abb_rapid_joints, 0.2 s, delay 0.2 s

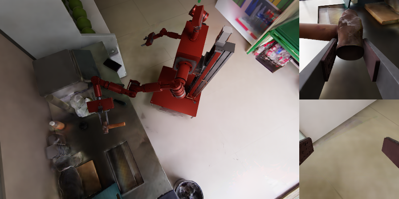R joints 111 -77 -89 -62 20 36 -13, 604 -407 -343, 75 -1 -67, 2 -100 4, 94. L joints -153 -79 97 -47 58 123 -82, 455 742 105, -45 77 -46, 86 50 -1, 33. Torso joints 439. Base. Camera 102 827 1059, 12 -34 -93, -95 -32 0
T_ROB_R: MoveAbsJ [111.1,-77.3,-89.3,-61.6,19.6,35.6,-13.3], vmax, fine, tool0;
T_ROB_R: g_MoveTo 94.0;
T_ROB_L: MoveAbsJ [-153.5,-78.6,96.6,-47.0,57.8,122.6,-82.3], vmax, fine, tool0;
T_ROB_L: g_MoveTo 32.6;
Set_torso [439.1];
Set_base [0.0,0.0,0.0];

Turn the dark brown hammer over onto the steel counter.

T_ROB_L: MoveAbsJ [-156.1,-78.4,97.4,-45.9,58.1,123.4,-81.0], vmax, fine, tool0;
T_ROB_L: g_MoveTo 0.0;
